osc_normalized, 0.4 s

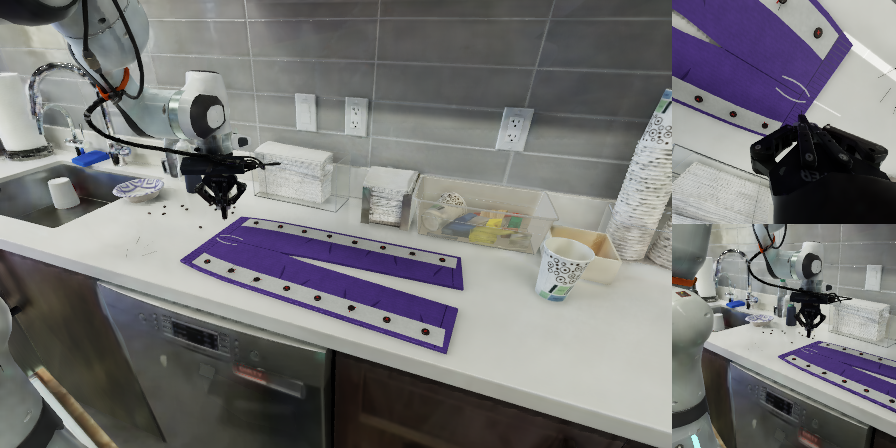R 546 216 60, -1 0 -100, -64 77 1, 1. Camera 28 -467 481, 74 47 -49, 55 -84 1

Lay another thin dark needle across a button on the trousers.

[0.181, -0.108, -0.005, -0.001, 0.003, -0.202, 1.00]
